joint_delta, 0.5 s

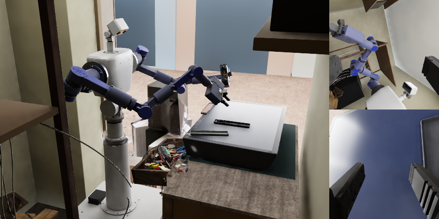R joints -33 109 64 -66 8 77 43, 691 79 224, 64 35 -69, 5 -91 -42, 39. L joints 28 68 -85 -36 -133 97 0, 602 414 312, 4 -90 43, -24 41 88, 71. Camera 953 -1676 813, -32 88 -34, 94 34 0

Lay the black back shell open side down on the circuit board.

R506502495513488511498524 L500500500500500500500501
